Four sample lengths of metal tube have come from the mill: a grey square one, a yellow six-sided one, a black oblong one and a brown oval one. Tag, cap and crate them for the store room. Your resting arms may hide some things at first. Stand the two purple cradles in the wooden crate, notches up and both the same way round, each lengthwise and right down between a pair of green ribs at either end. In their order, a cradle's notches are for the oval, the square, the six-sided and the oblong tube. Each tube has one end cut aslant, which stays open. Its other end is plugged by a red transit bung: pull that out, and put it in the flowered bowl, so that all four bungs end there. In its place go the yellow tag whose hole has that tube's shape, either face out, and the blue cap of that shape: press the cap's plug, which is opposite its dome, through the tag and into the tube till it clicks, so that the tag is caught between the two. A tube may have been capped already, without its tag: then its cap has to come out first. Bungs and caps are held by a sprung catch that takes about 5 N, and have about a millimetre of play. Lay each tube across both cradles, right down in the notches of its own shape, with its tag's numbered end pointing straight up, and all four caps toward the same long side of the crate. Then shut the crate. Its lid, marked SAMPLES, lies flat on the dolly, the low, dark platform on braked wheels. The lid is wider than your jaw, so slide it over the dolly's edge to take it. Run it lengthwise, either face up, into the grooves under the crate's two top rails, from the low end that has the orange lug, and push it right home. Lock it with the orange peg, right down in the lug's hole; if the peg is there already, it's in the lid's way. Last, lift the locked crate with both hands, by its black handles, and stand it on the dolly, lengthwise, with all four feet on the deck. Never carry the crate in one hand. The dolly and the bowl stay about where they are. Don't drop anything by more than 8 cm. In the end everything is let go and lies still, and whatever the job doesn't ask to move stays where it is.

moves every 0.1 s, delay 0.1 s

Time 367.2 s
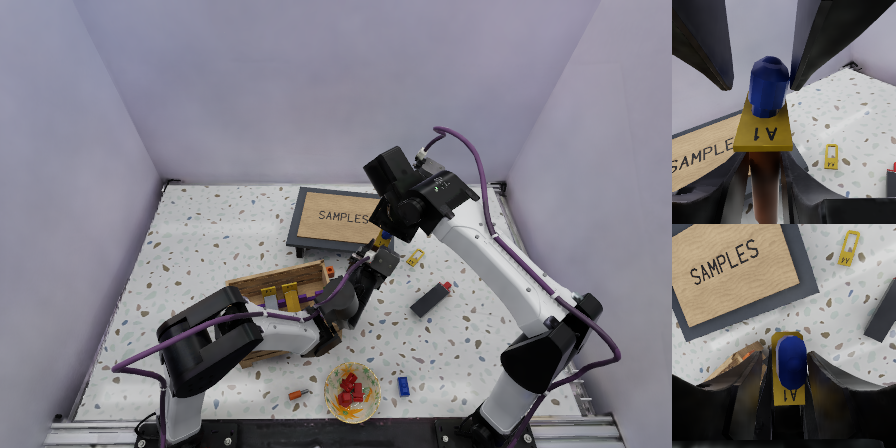C552 R532653368512575565587523457037 L529666366546484587588523458022

R502497497
R502496498
R502497499
hold
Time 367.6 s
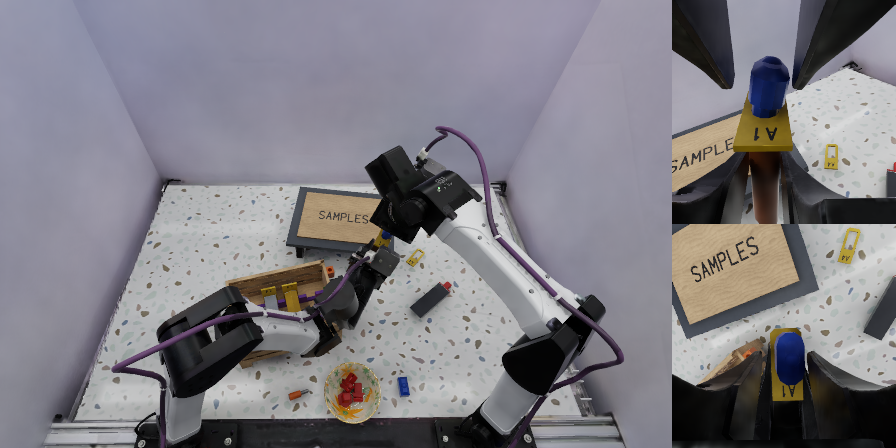C552 R532652367511575565587524458037 L529666366546484587588523458022

hold
R500502501
R500502501
R500502501
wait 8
R499502501500501500463
R499502500500501500463
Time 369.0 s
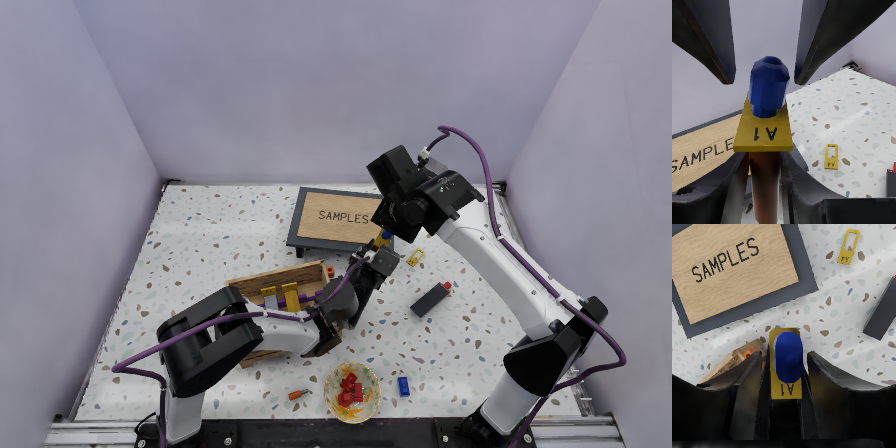C552 R533651367511575565587524458030 L529666366546484587588523458022

R499501501500501500477
R499501501500501500480
R500501501500501500480
R500501501500501500480
R499504501499500499490 L500497500501500499490
R498507501 L501495500501500498490
R498510501498500498490 L501492500502501497490
R498512501497500498490 L502489499502501496490
R498513501497500498490 L502487499503501496490
R498514501497500498490 L502486499503501496490
